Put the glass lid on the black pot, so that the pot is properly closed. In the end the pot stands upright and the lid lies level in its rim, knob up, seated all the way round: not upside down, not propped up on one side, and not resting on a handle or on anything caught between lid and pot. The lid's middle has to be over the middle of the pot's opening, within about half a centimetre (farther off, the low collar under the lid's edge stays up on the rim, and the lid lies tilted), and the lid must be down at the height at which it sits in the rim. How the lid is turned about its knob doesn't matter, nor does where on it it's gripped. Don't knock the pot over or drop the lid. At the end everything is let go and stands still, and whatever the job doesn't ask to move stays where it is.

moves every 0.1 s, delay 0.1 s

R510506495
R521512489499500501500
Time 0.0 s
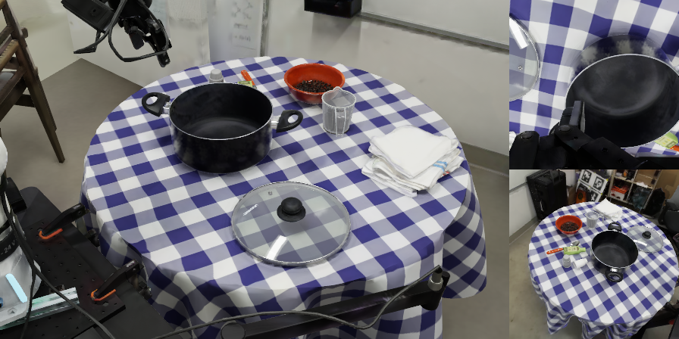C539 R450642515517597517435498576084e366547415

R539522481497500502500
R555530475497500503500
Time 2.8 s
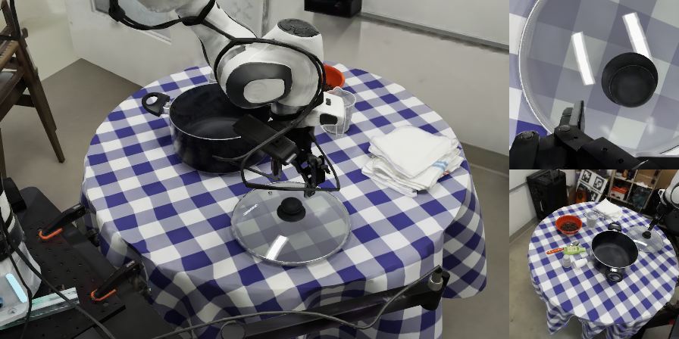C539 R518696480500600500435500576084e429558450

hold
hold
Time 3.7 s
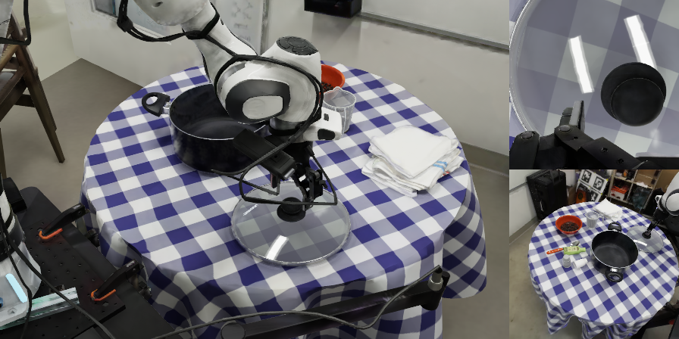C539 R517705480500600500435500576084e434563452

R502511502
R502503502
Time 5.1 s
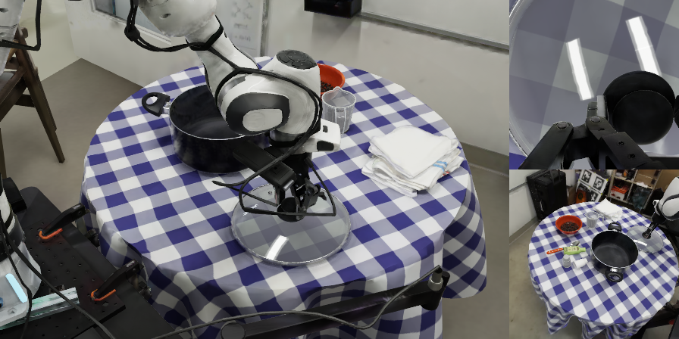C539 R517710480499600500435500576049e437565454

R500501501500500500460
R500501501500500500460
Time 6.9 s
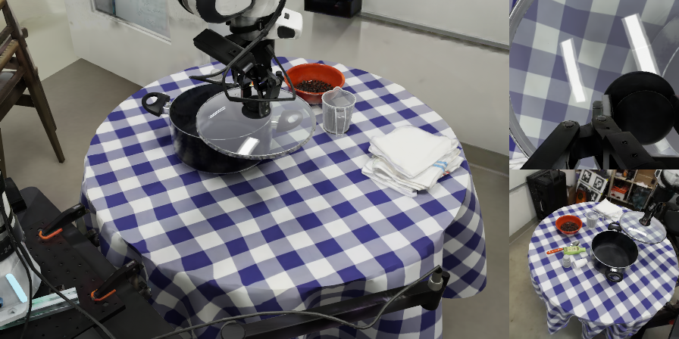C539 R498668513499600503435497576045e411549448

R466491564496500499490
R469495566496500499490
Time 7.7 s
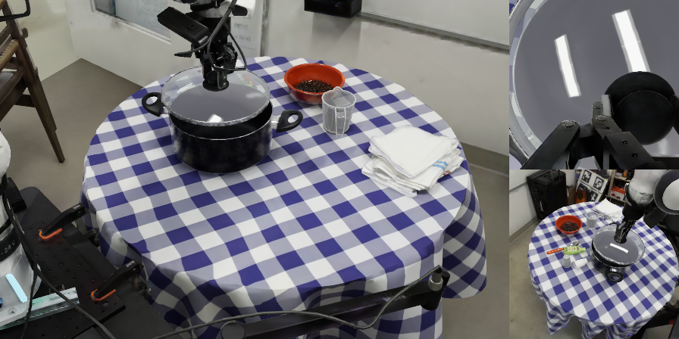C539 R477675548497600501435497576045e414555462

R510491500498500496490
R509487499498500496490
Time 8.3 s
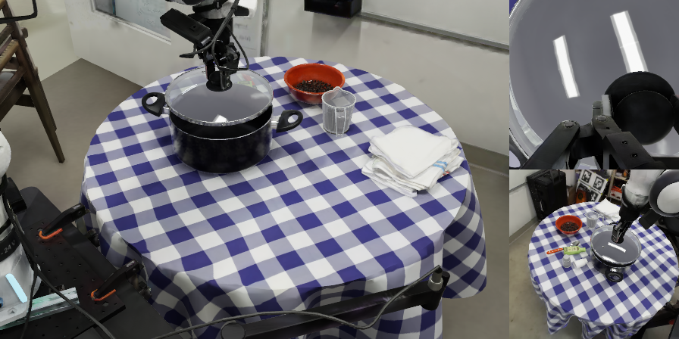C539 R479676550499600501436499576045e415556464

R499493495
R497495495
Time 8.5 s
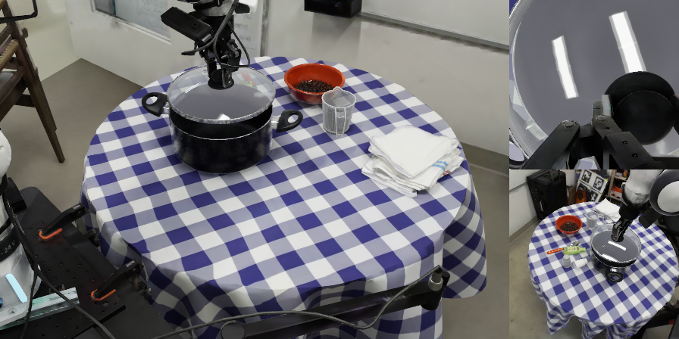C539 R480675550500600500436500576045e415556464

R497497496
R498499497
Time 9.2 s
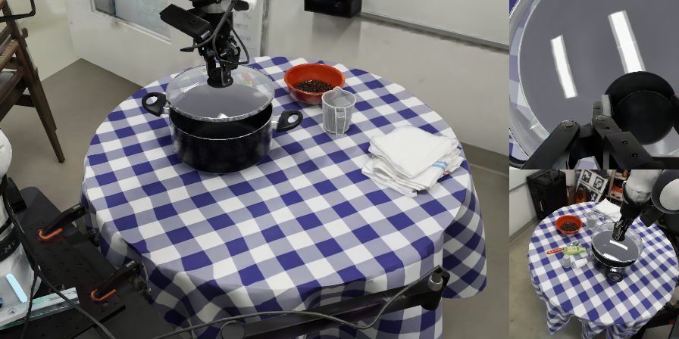C539 R479673549500600499436501577045e414556463

hold
hold
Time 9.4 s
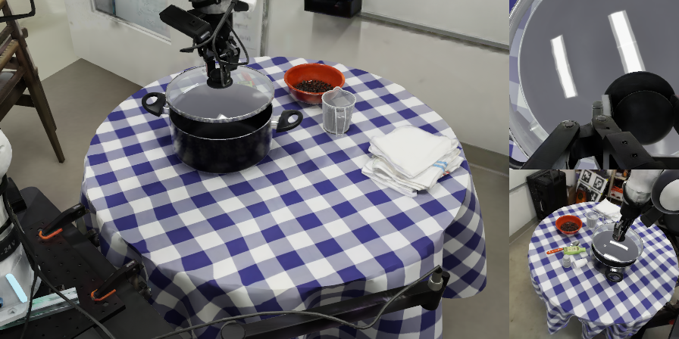C539 R479674549500600499436501577045e414556463

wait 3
R501507502
R502514502
R502520502
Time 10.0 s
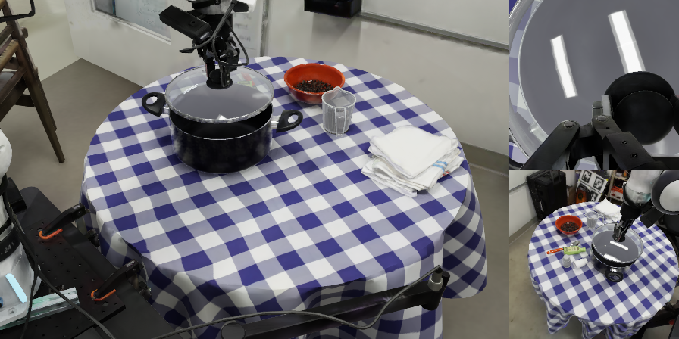C539 R479674548500600499436501576045e414556463

R503525503
R504525504
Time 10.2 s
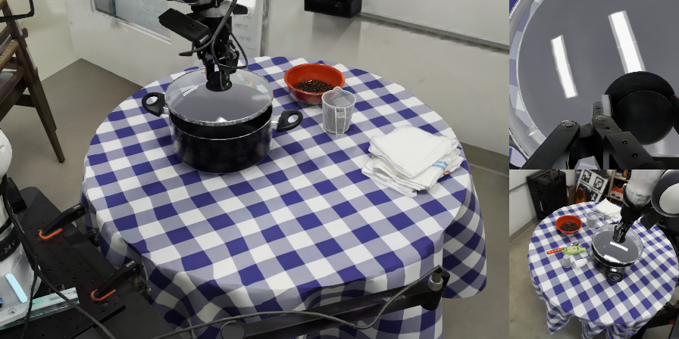C539 R478676548500600499436501576045e414556463

R504524504
R505519504
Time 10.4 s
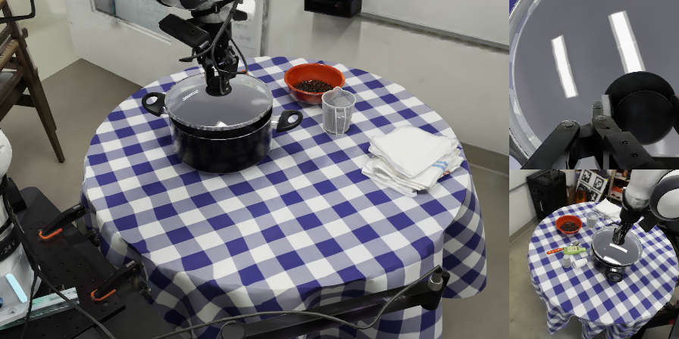C539 R478679548500600499435500576045e415557464

R504516504
R504512504
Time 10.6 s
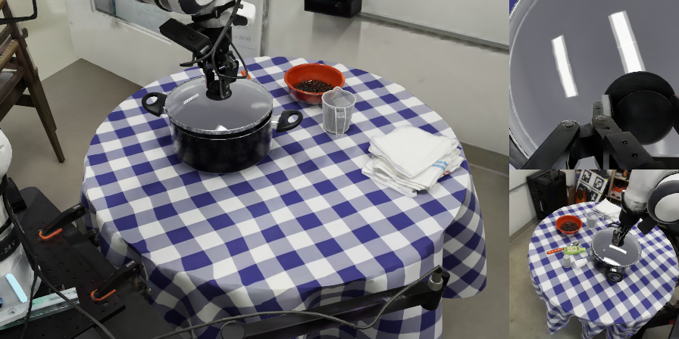C539 R478681548500600499435500576045e416557465

R504511504
R503511503
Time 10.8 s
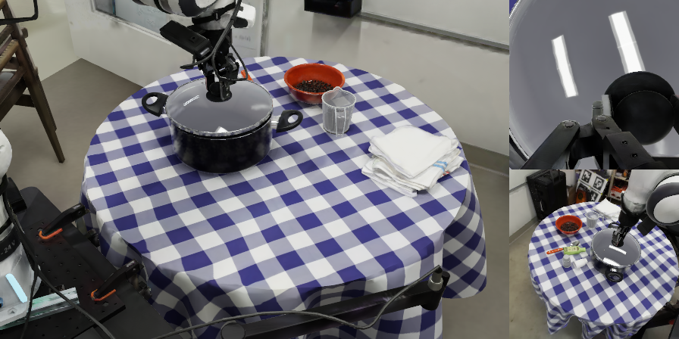C539 R478682548500600499435500576045e416558465

R503511502
R502511502
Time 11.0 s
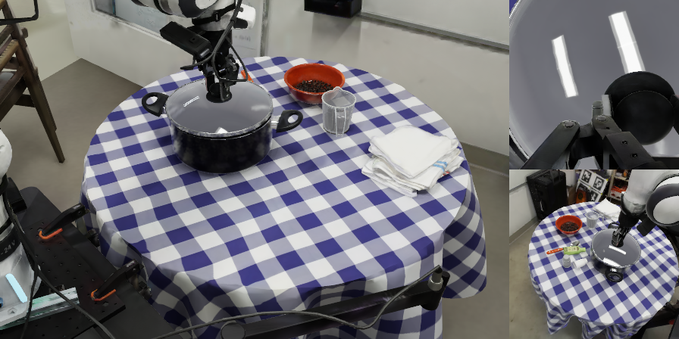C539 R478683548500600499435500576045e416558465

R503511502
R503509503
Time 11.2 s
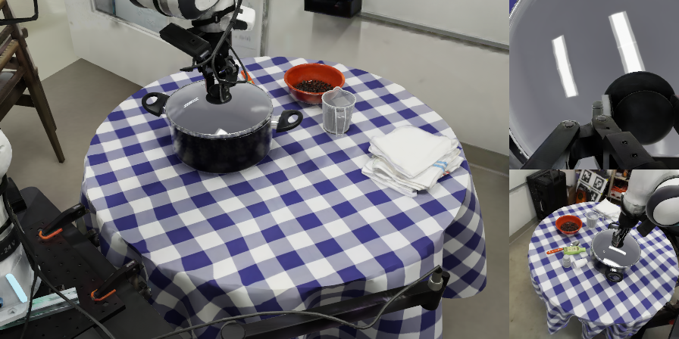C539 R478683548500600499435500576045e416558466

R503508503
R504507503
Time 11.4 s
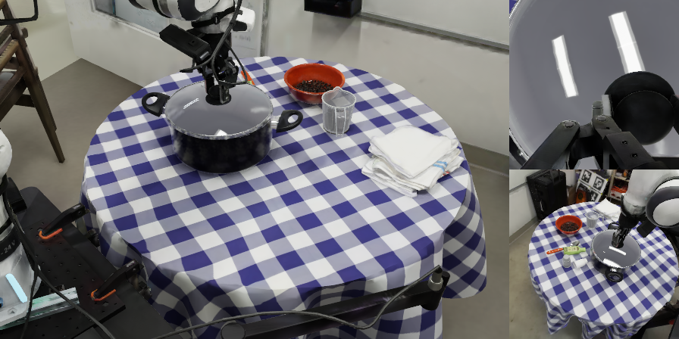C539 R478684548500600499435500576045e416558466

R504506503
R503506503
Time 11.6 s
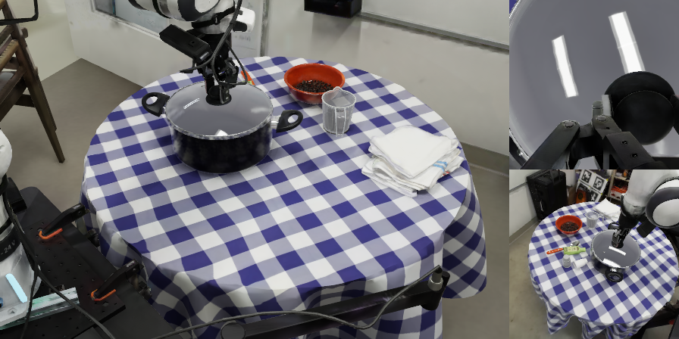C539 R478684548500600499435500576045e417558466

R502504503
R502503502
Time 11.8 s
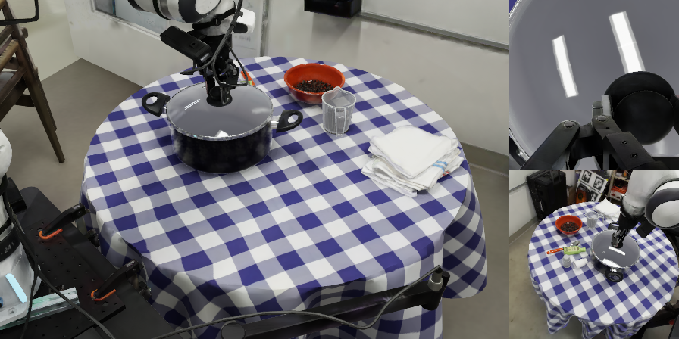C539 R479685548500600500435500576045e417558466

R501501502
R501501502
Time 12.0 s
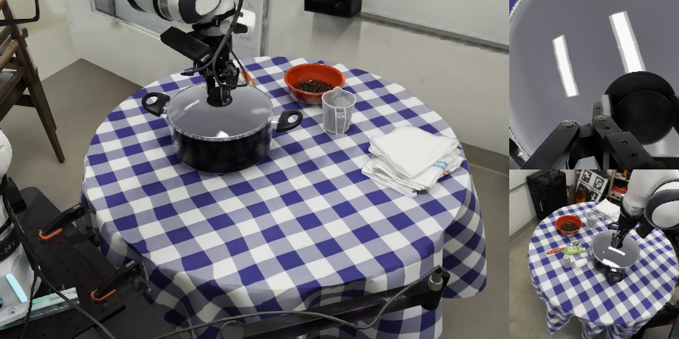C539 R479685548500600500435500576045e417559466

R501501502
R501501502
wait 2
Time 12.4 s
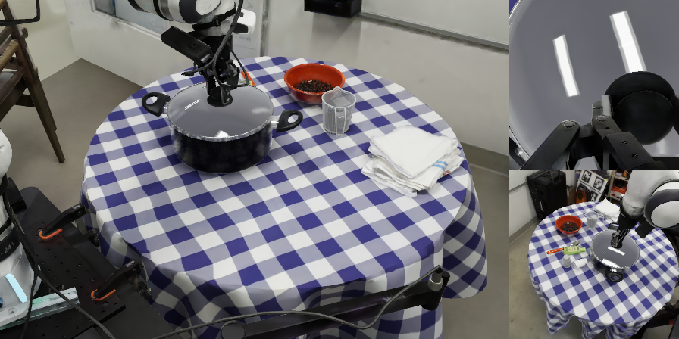C539 R479685548500600500436500576045e417559466

hold
hold
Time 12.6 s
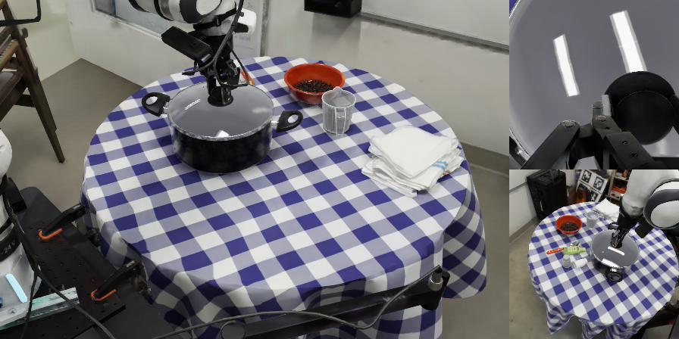C539 R479685549501600500436500577045e417559467

hold
hold
R499501499500499501539
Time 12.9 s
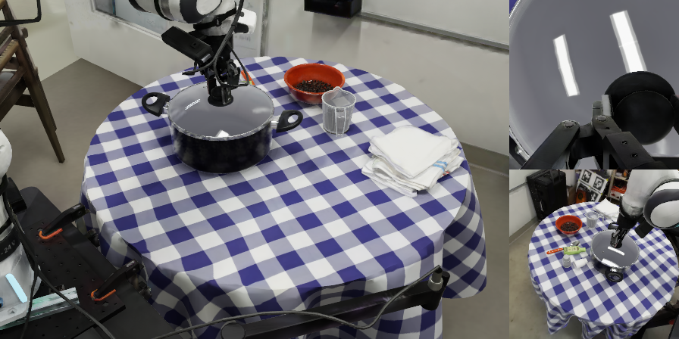C539 R479685549501600500436500577045e417559467

R499500499500499501539
R499499499500499501539
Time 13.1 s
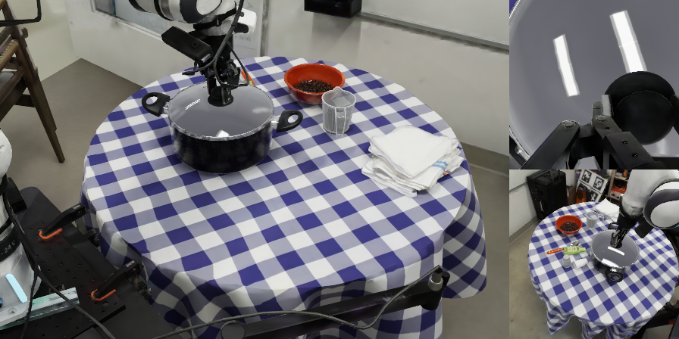C539 R479685549501600500436500577049e417559467

R498497498500499501531
R498486498500499501522
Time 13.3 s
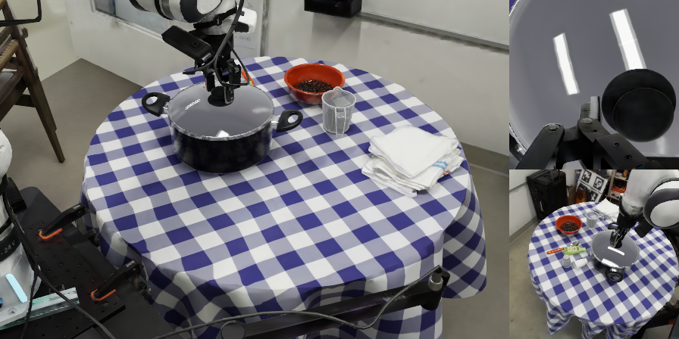C539 R480685549501600500436500577066e417559467

R498475497500499501514
R497457497500499501505
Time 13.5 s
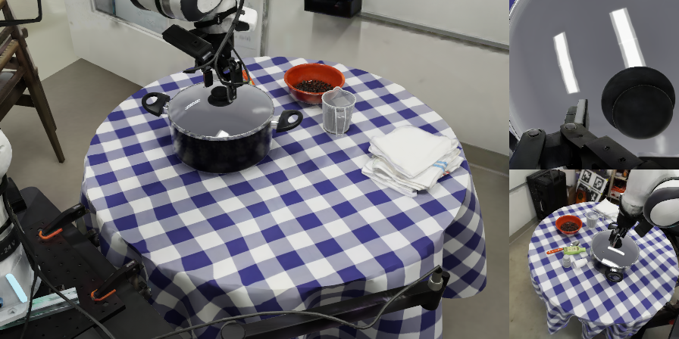C539 R480684549501600500436500577081e417559466

R496443496
R494436495
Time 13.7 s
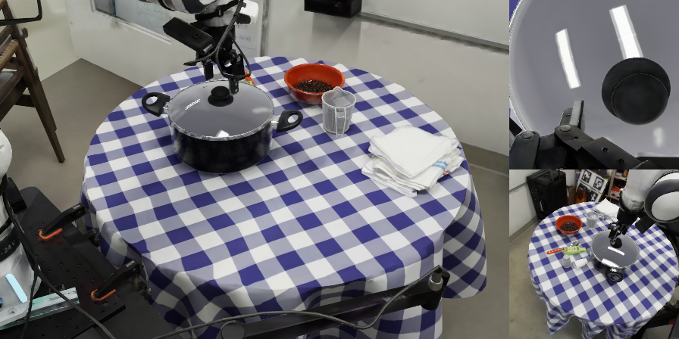C539 R481679550501600500436501577084e416558465

R493435494
R492455493
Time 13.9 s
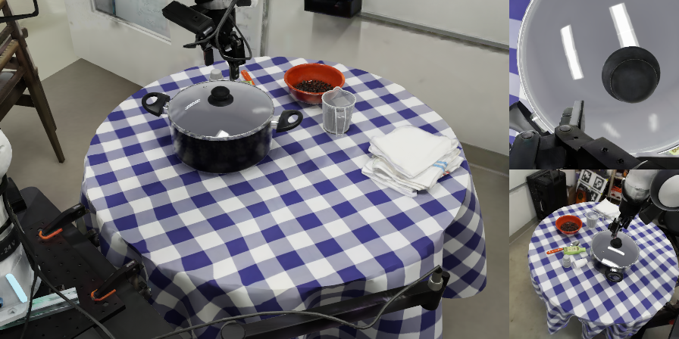C539 R481669550501600499436501577084e414555463

R492476494
R492493494
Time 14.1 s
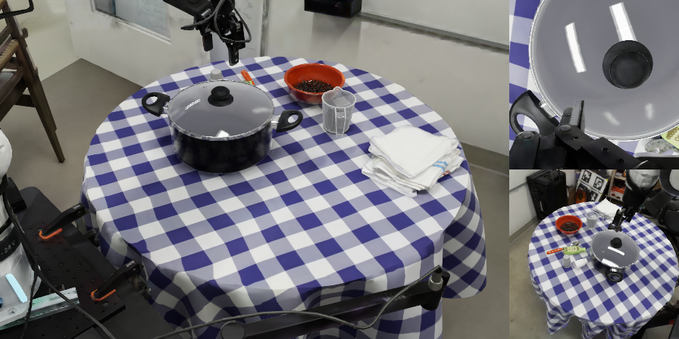C539 R481661550502600500436502577084e412553460

R493502495
R493503496
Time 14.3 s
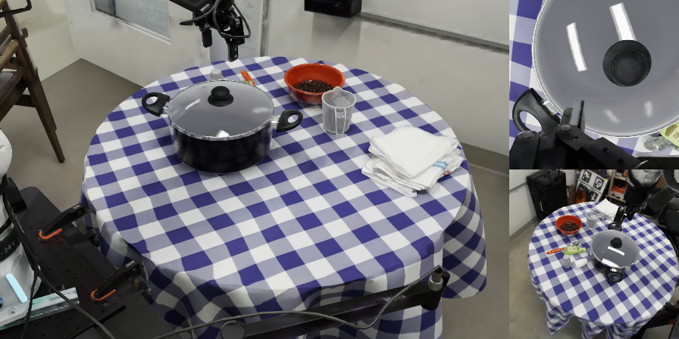C539 R481660549502600499436502577084e411553459

R493503496
R494503496
